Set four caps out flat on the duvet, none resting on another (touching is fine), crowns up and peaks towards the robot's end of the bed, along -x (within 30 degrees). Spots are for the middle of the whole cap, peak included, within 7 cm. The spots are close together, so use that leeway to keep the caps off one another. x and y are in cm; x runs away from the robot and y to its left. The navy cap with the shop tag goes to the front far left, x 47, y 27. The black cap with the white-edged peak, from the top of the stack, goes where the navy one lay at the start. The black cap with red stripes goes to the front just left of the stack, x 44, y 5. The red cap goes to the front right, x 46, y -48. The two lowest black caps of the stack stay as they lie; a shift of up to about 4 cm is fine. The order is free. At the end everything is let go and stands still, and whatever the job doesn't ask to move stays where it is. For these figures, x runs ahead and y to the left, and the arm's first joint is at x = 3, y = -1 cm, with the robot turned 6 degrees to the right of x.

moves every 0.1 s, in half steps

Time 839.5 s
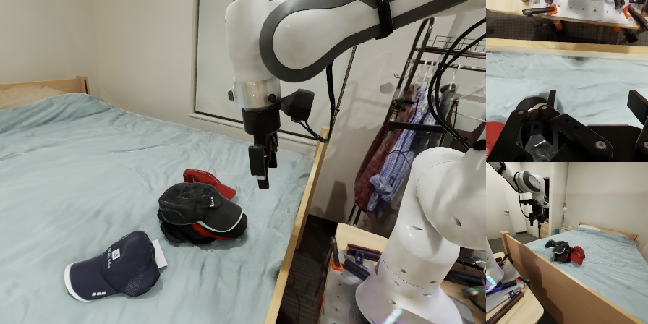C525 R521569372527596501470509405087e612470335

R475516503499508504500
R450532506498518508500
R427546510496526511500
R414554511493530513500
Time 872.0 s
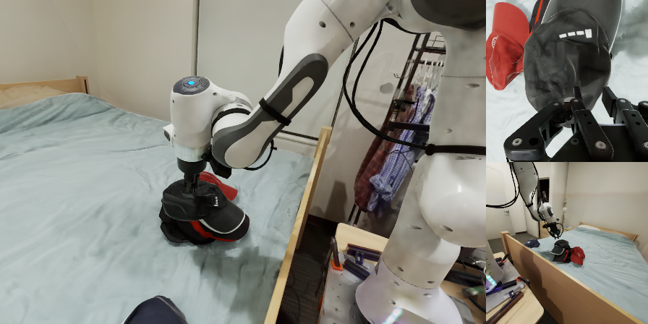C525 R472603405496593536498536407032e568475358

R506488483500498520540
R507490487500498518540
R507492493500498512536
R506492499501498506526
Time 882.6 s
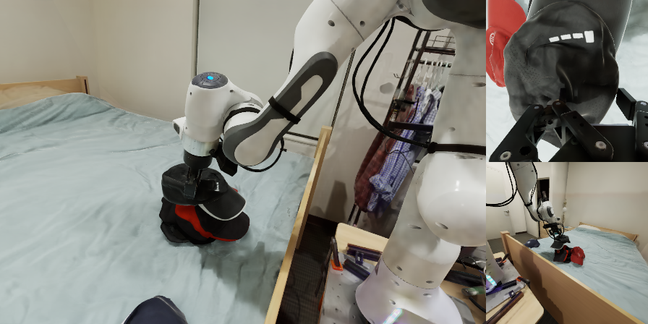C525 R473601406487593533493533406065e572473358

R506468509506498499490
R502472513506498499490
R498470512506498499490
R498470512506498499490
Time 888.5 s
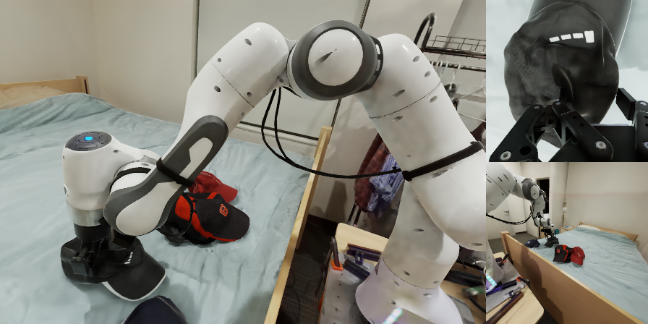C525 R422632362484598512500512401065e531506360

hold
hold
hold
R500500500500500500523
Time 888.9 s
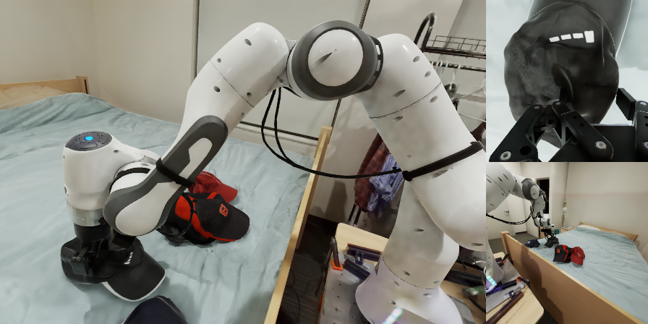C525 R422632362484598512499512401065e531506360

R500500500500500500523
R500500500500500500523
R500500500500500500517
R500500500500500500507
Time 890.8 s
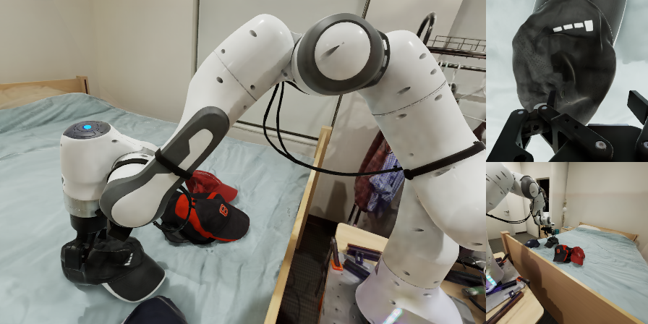C525 R420625363482598512496512401087e534503360

R567410575502514492500
R575428584500514490500
R578442581500512488500
R567462552498506489500
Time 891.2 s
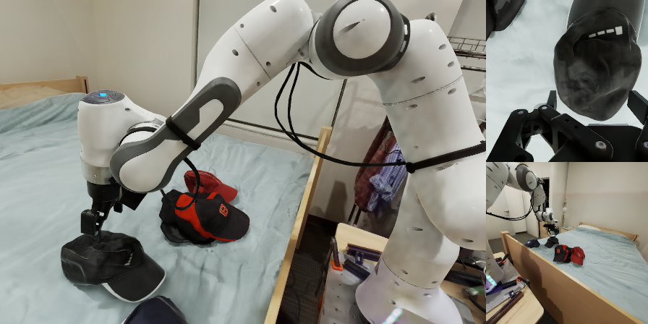C525 R425614377484598514487512402087e540496363

R564466549498506489500
R565468554498506489500
R567462564500508490500
R559468551500506490500
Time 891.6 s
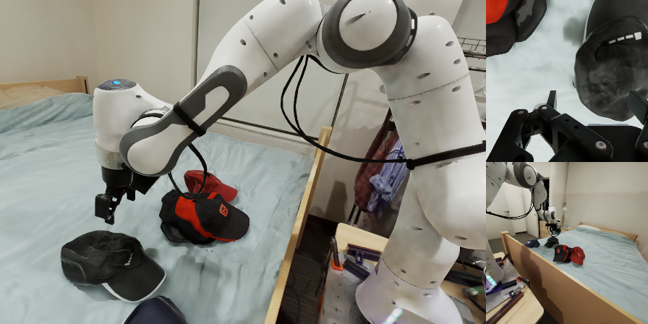C525 R429610386487598515481512403087e543493365

R560470555500506490500
R563474562500508490500
R567474573500510490500
R558478555500506490500
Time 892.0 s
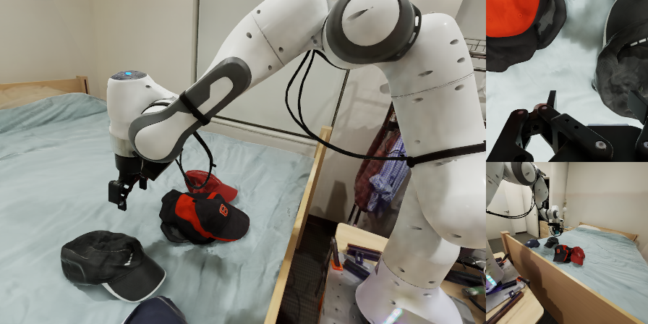C525 R434607396489598516475513404087e546492367

R560480557500506490500
R562484559500508490500
R563484570498510489500
R556486554498506491500
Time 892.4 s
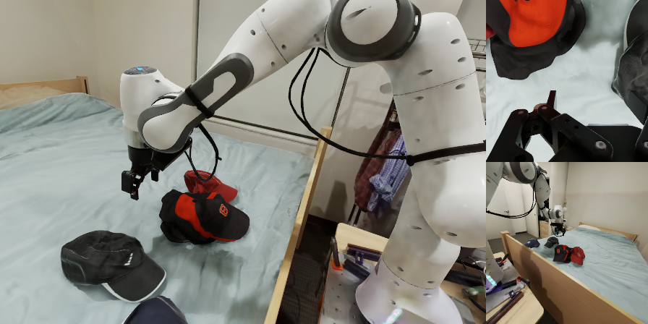C525 R438606405492598517469513406087e547491369

R556488558498506491500
R557488562498508489500
R559490571498510489500
R548488555498506491500
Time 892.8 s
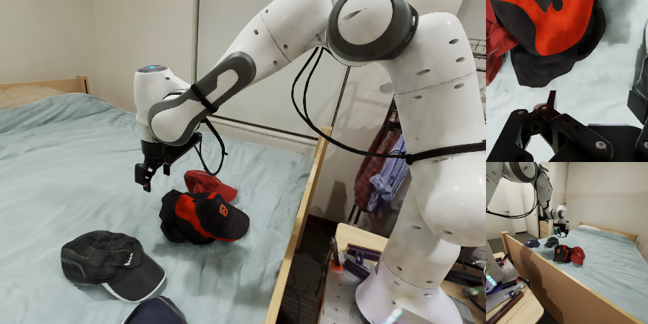C525 R444606417495598517463514408087e549490371

R545488558498506491500
R547488562498508491500
R551488573498510489500
R542490557498506491500
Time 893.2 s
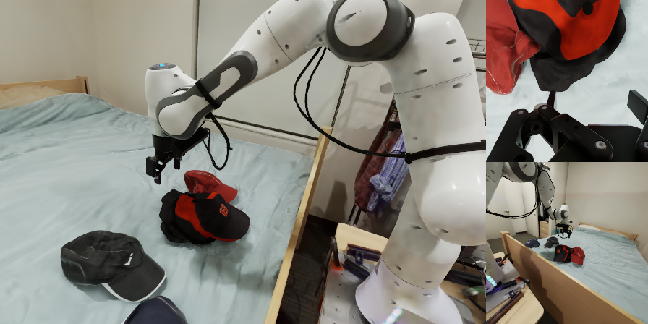C525 R449605428498598517457515411087e550491374

R539492561498506491500
R538494565498508491500
R542496576498510491500
R533500560495506493500
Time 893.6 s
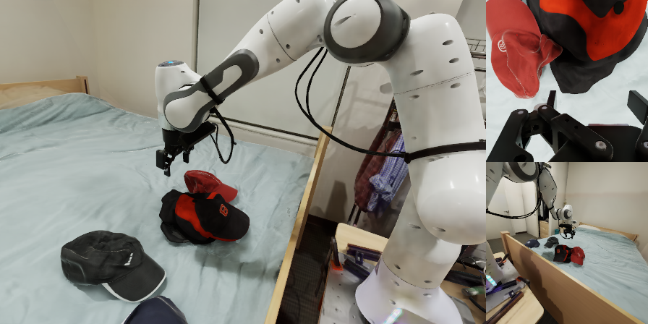C525 R454604437500598518452516414087e551491376

R534502564495508493500
R535504568496508491500
R536502573496510491500
R529502559495506493500
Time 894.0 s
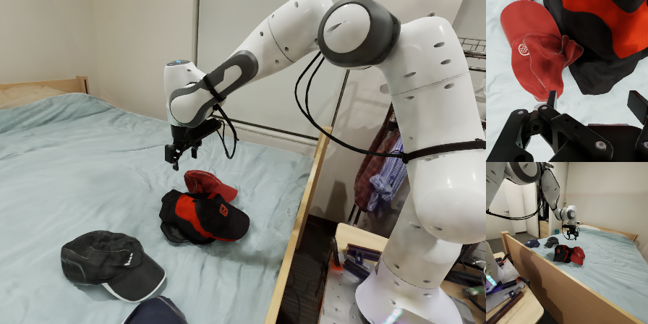C525 R459604449503598518446517417087e551493379

R526502554495506493500
R524502546495504493500
R520502541495504493500
R520502535495502493500
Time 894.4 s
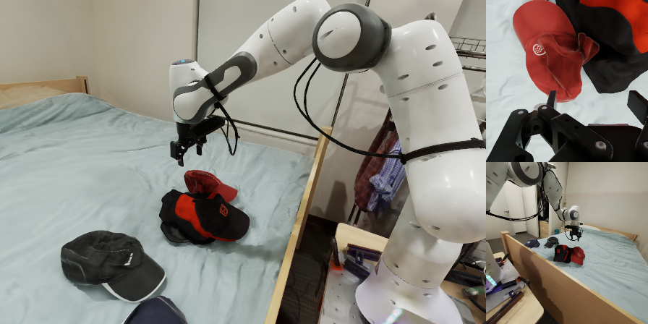C525 R462604456505598518443518420087e551495382

R516502530495502493500
R516502524495500495500
R514502521495500495500
R516502520495500495500
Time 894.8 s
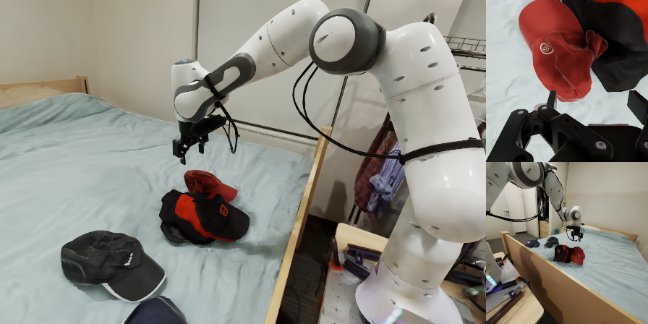C525 R463604460506598518441518421087e551496383

R517502518495500495500
R517502518495500495500
R514502513495498495500
R511500508495498495500
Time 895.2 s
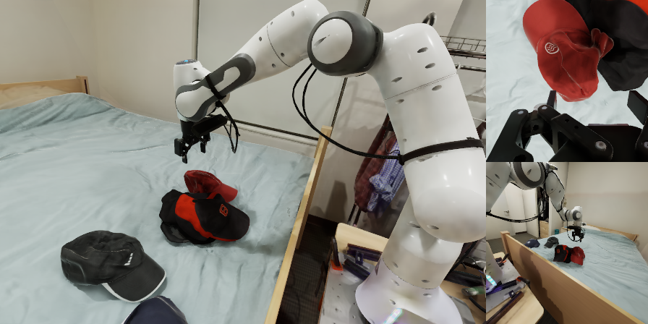C525 R464604462506598518440518422087e551497384

R510500502495496495500
R510502500495496495500
R510502500495496495500
R510502500495496495500
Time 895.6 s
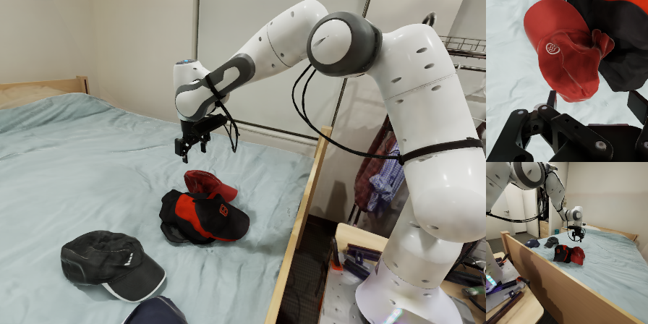C525 R464604463507598518440518422087e550497384

R508500502495498495500
R504500501
hold
hold
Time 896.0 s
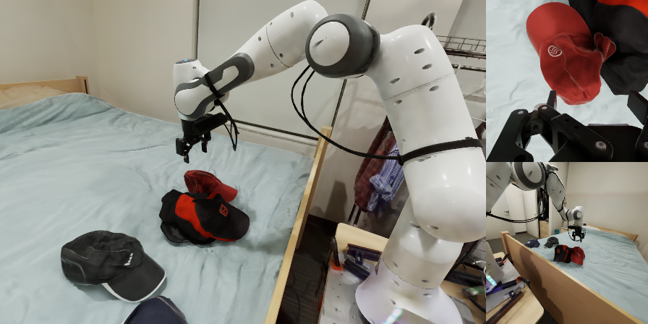C525 R466604463509598516442518421087e550498385

hold
hold
hold
hold
hold
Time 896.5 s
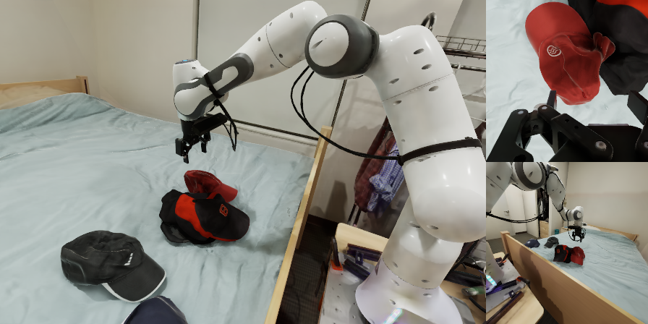C525 R465604463509598516442518421087e550498385

hold
R505530503502502498500
R509558508503502496500
R507556507
R505566513507504497500
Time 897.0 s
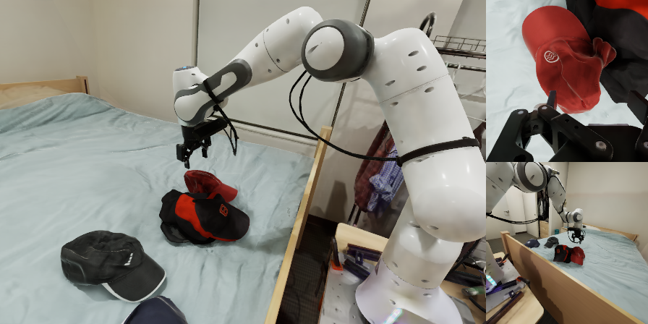C525 R467610462511598514442518420087e549500386

R504564519509504498500
R502554523511504498500
R501548525511504498500
R497542524513504498500
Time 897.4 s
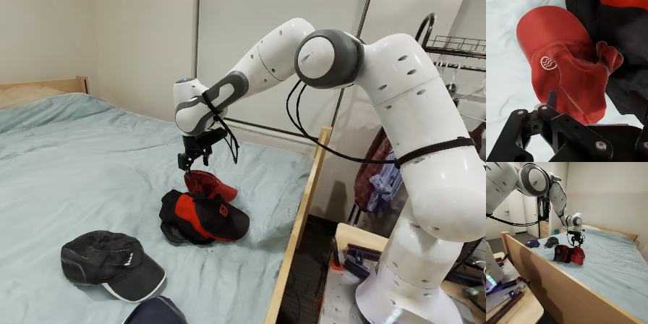C525 R468618462513598513442518421087e547504388

R498534522512502500500
R496524520512502500500
R496520520510502500500
R496518520510502500500
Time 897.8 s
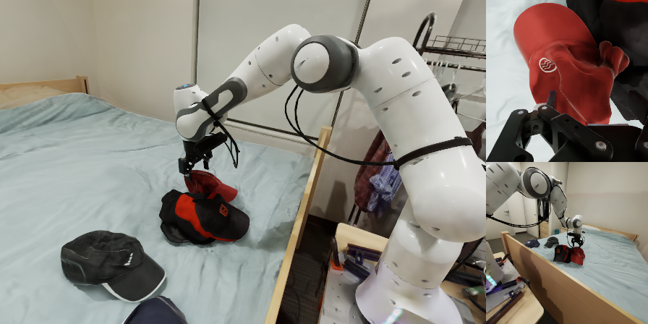C525 R468623463513598513441519421087e546506389

R496518520510502500500
R496520518510502500500
R496520518512502500500
R496518518512502502500
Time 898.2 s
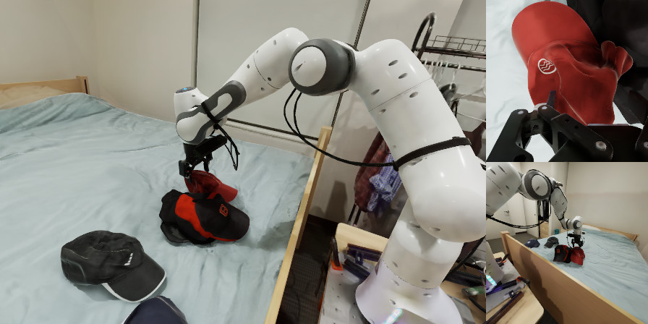C525 R469625464514598513441519421087e545508390

R496512518512502502500
R497506516510502500500
R497502514510502500500
R495500513510502500500
R497500514510502500500
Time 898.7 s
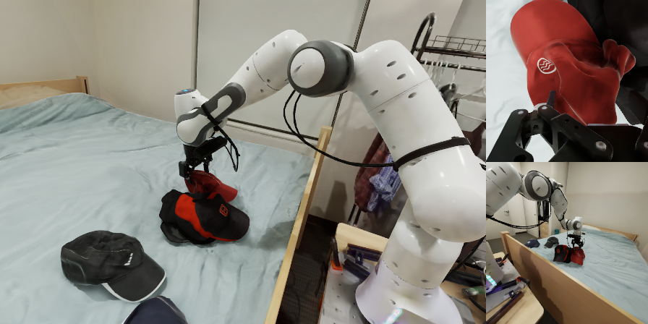C525 R469626465513598514441519421087e545508390

R497500514510502500500
R496502509508502500500
R497502505
hold
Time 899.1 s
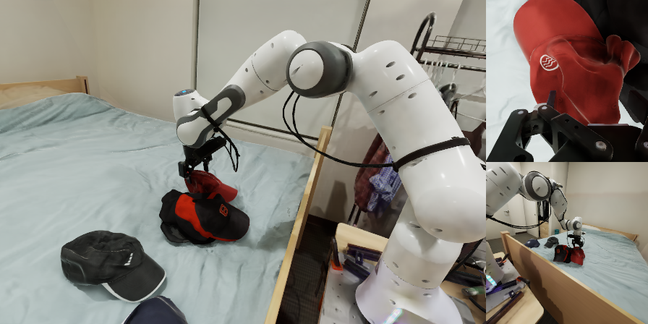C525 R468626466514598517441522423087e544509390

hold
hold
hold
hold
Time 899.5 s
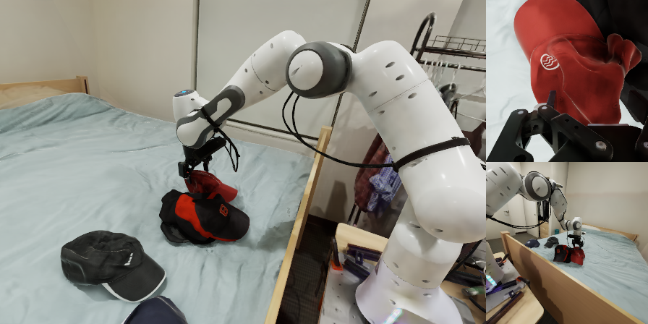C525 R468626466514597518440522423087e544509389

hold
hold
R500500498500498502460
R500500498500498502460
R502500498500500500460
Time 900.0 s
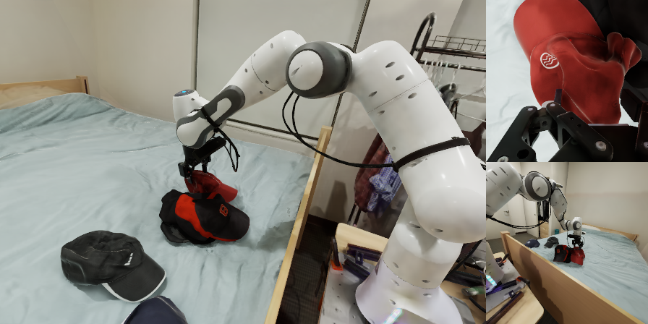C525 R468626466513597518440522423069e544509389

R505500497498500500460
R505500497498500500460
R505500497498500500460
R505500497498500500460
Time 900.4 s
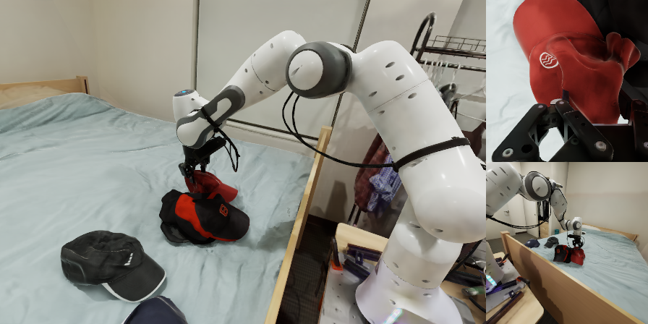C525 R468626466513597518440522423058e544509390

R505500497498500500460
R505500497
R505500497
R505500497
R503500496
R503500496
R503500496
R503502496
R503502496
R503502496
R503502496
R503502496
R503502496
R503502496
R503502496
R503502496
R503502496
R503502496
R505474497
R508446500
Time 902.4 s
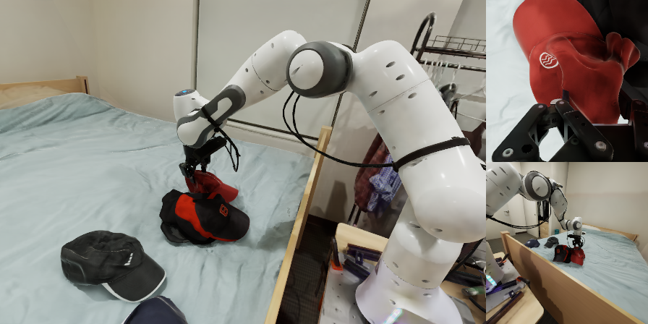C525 R469626466514598517441522423058e545508390

R527414509
R539386520
R531402518
R518428512
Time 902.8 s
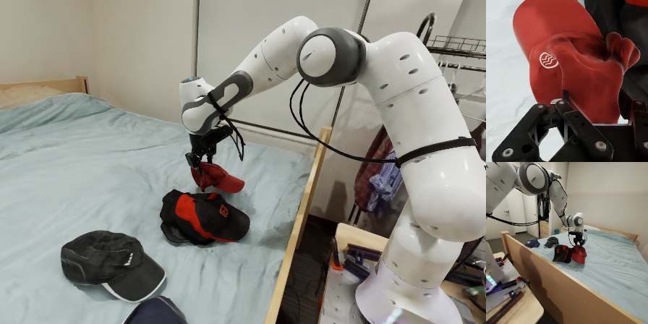C525 R474616468515598516441522422058e549503389

R502460502
R490480498
R485486501
R485484505505500503490
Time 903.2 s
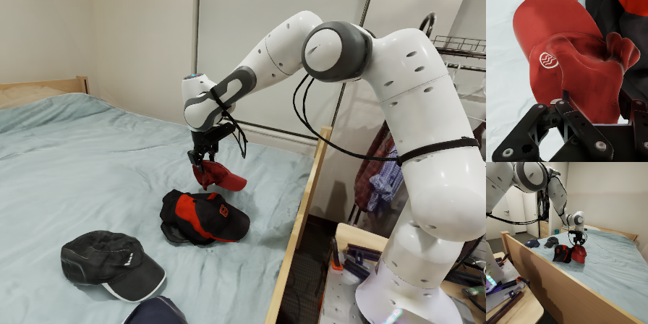C525 R476613468515598516441521422058e550500388

R486482509505500503490
R488484510505500503490
R490490508
R492496509
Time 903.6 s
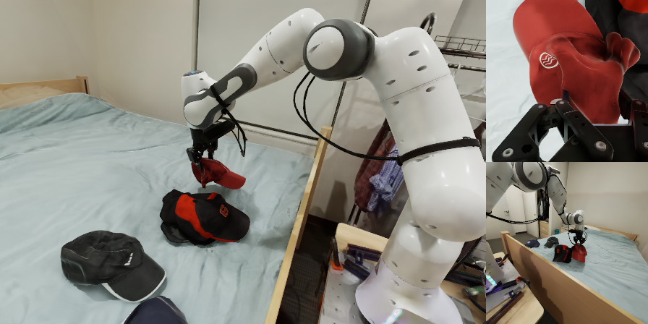C525 R474611468513598517441521422058e551499387

R496500507
R499504506
R499504506
R499504504
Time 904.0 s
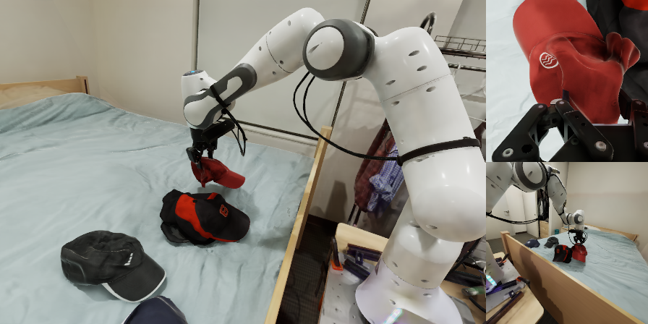C525 R474611468513598518441522422058e550499387

R500504502
R500504502
R500504502
R500504502
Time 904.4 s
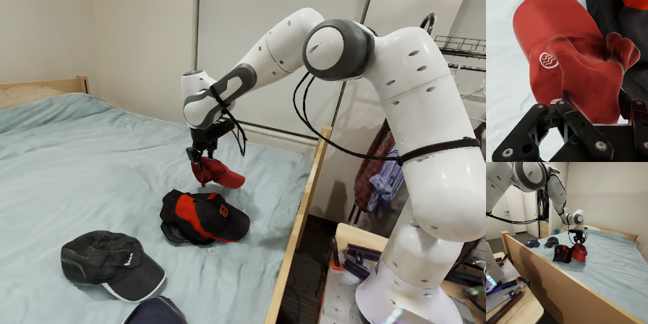C525 R474611468513598518441522423058e550499387

R500504502
R500504502
hold
hold
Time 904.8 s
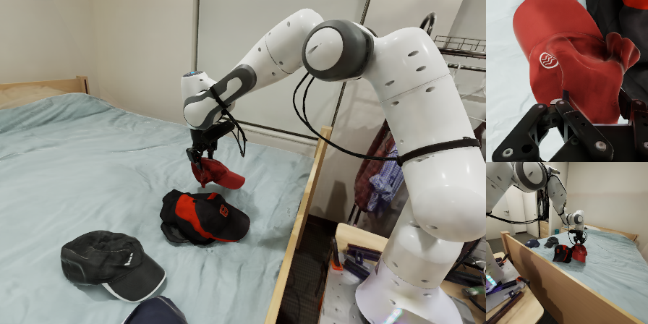C525 R474612468513598518441522423058e550499387

hold
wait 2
R526500513502506500490
R554504525504514501490
R579506534506520501490
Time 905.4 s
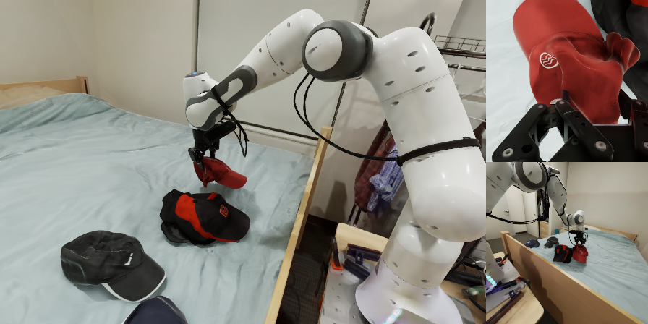C525 R477612472514597519438524426058e551499387

R571504522505516503490
R578500518505516503490
R585496513505518503490
R595494515505522503490
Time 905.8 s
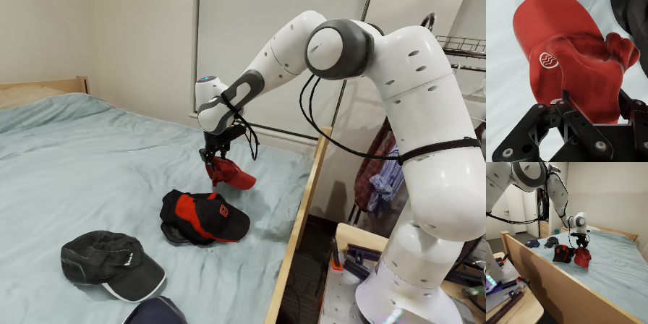C525 R486614477515596522432526432058e553498388

R578492506504516503490
R582494508504518503490
R584496509505518503490
R593500513505522503490
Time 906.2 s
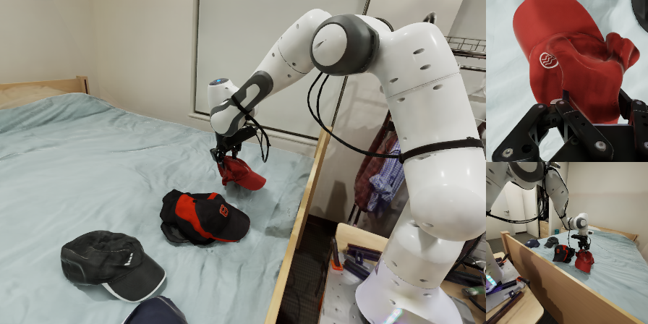C525 R498615483517596524424528441058e556496388

R575500505504516503490
R576504505504516503490
R580508508505518503490
R585510511505520503490
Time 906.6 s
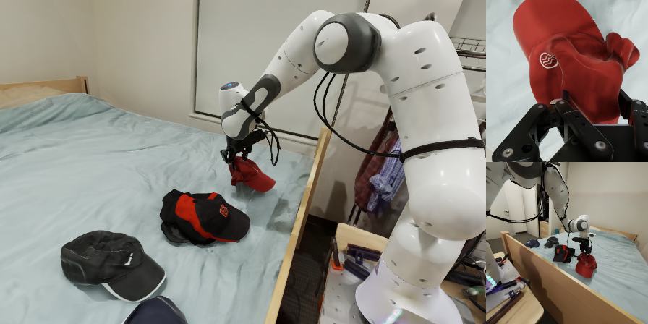C525 R509617487519595526419530449058e558494389

R567506503504516503490
R559510502502514502490
R549514500502512502490
R545516499502510502490
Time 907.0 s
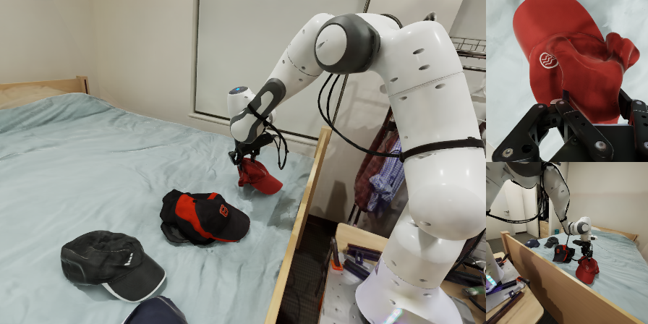C525 R516619489520594526416530455058e559494390

R543518498502510502490
R531522496502506502490
R520524494
R512526492
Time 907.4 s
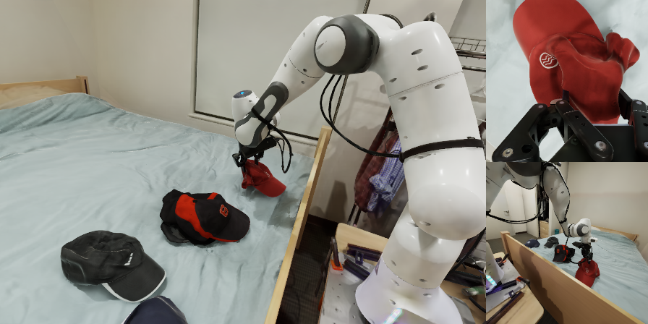C525 R521622490520594527414530459058e559495390

R508526491
R507524493
R507522493
R507520495
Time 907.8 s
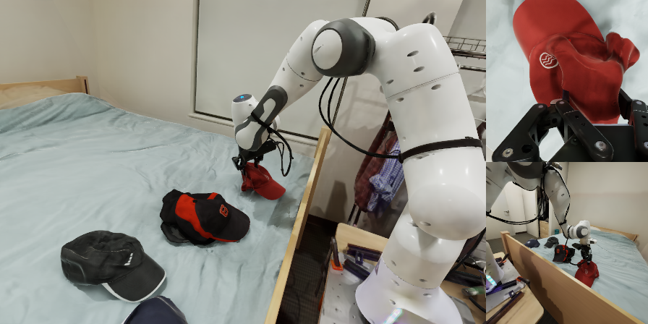C525 R521626490520594527414530459058e559496391

R507514495
R507510495
R507508495
R507508495
R507508495
R507508495
R507508495
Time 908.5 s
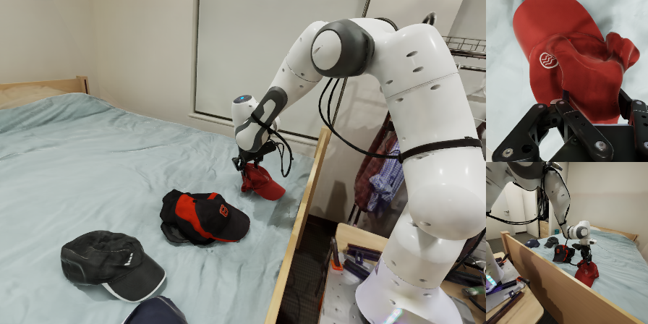C525 R521626490520594527414530459058e558496391

R507508495
R507506495
R507506495
R507506495
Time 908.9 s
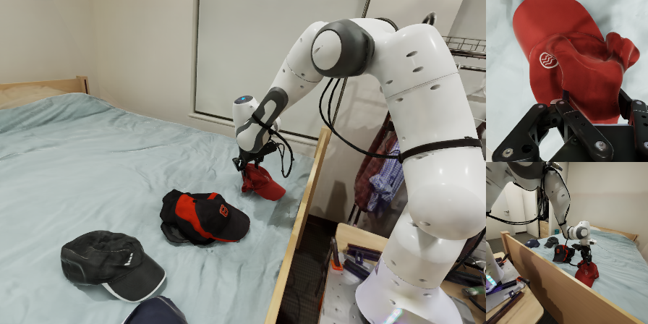C525 R521626490520594528414530459058e559496392

R503504495
R501504494
R499502496
R499502496
R499502496
R499502496
R499502496
R499502496
R499502496
R499502496
R499502496498500500529
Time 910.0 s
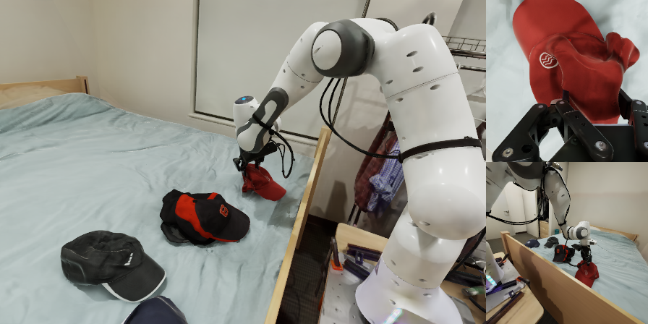C525 R522627490520594527414530459058e559496392

R499502496498500500529
R499502496498500500529
R496496499498500500522
R491486506502500500512
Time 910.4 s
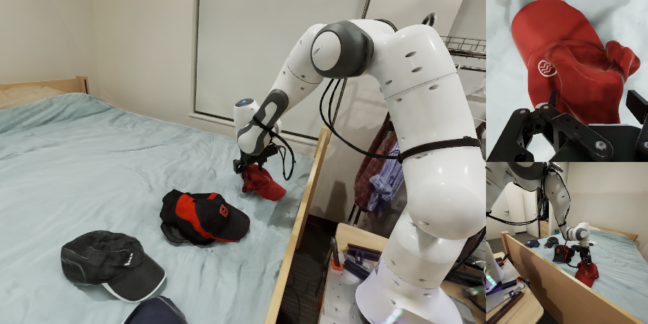C525 R523629488520594526414530459086e559497392

R490484508
R490482508
R493484507
R495488503
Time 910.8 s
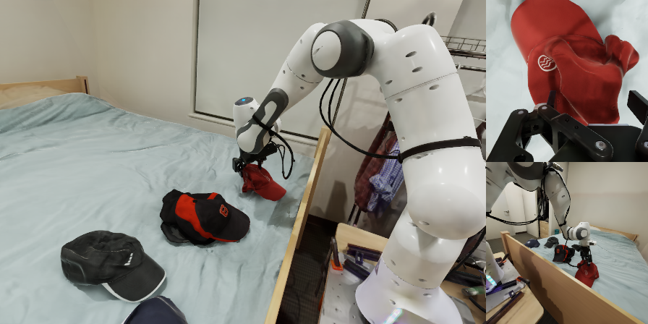C525 R522628489520594527414530459087e559496392

R498494500
hold
hold
R505500497
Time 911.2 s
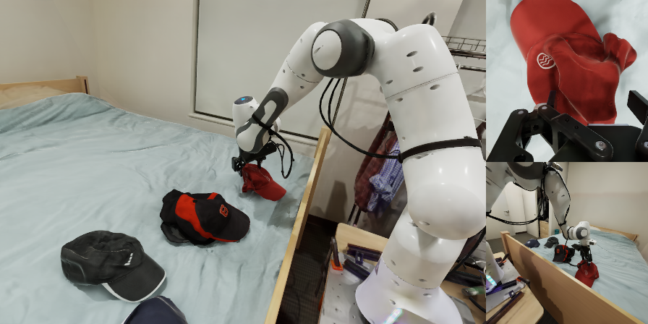C525 R521627489519594527414530459087e559496392

R504500499
R504500501
hold
hold
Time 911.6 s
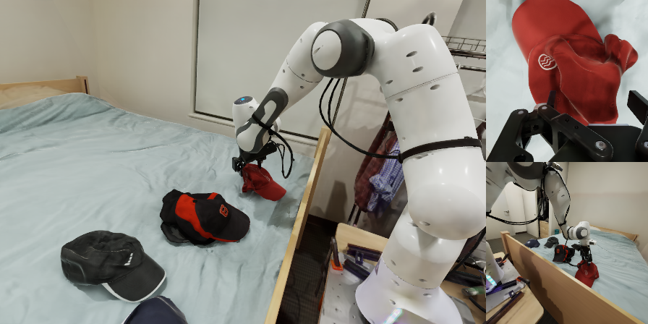C525 R521627489520594527414530459087e559496392

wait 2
R492466488
R484432478498498500500
R477418461498486500500
R473416444496476499500
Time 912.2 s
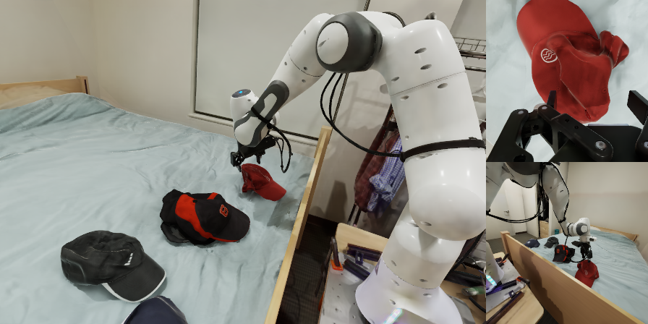C525 R518619488520594528415531458087e560493388

R476434426493462496500
R480450414491452494500
R483462411491446494500
R483466411493444495500
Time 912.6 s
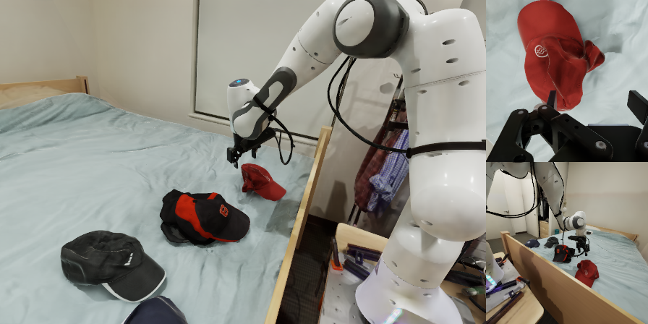C525 R513611478517595528425531441087e564486382

R483468411493442495500
R479470412495440495500
R477476414495440497500
R473480413495440497500
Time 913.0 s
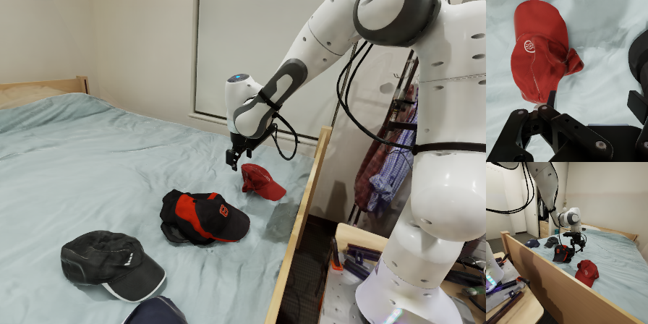C525 R509607465513595528444531423087e568480376

R473486413494440499500
R472490415496440499500
R470494414496440499500
R470496414496440499500
